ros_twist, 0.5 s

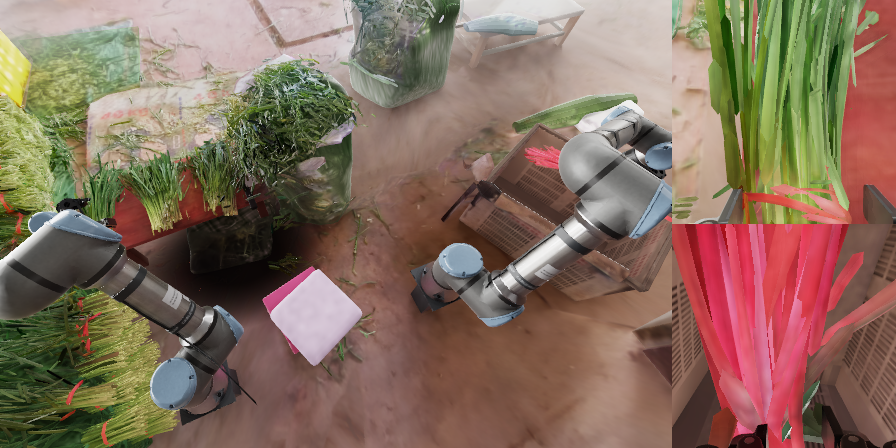R 101 -1086 403, 28 18 -94, -54 84 0, 38. L 688 673 270, 45 0 -89, -1 -100 -1, 81. Camera -183 61 1347, 44 -19 -88, -39 -92 0

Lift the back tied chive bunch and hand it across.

right_twist: {linear: {x: -0.001, y: -0.005, z: -0.280}, angular: {x: 0.01, y: 0.00, z: 0.02}}
right_gripper: {position: 0.000}
left_twist: {linear: {x: -0.067, y: 0.000, z: 0.113}, angular: {x: -0.05, y: 0.05, z: 0.26}}
left_gripper: {position: 0.087}
